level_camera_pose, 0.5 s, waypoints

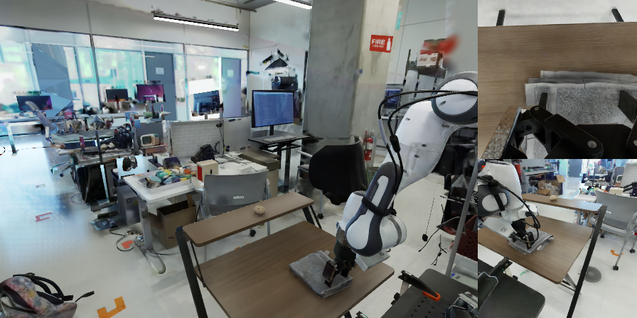R 338 664 740, -14 99 3, -83 -10 -55, 88. Camera 676, 0 28 96, 100 0 0
R584666435486599503417490445088

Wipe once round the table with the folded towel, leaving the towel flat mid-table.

R602669444487599501418489444088
